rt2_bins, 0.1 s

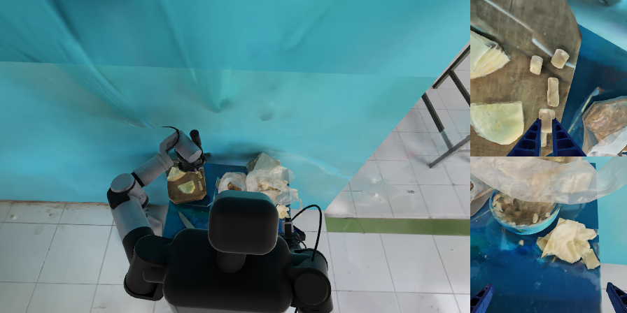R 251 -215 89, 82 12 -56, 14 -99 -1, 103. L 488 190 135, 22 -1 -98, 44 -89 11, 12. Camera -134 -2 1277, 53 1 -85, 5 -100 3

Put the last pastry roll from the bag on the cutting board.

0 128 128 128 128 128 128 0 128 137 121 128 128 128 234
